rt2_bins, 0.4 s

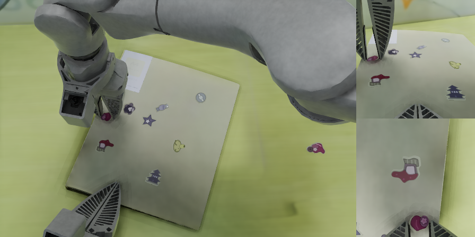R 522 161 37, 15 -2 -99, 25 97 2, 20. L 362 147 28, 83 -37 -42, -41 -91 0, 0. Camera 34 55 817, 51 -3 -86, -6 -100 0

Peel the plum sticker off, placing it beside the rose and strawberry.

0 128 128 130 128 128 129 221 128 128 128 128 128 128 255
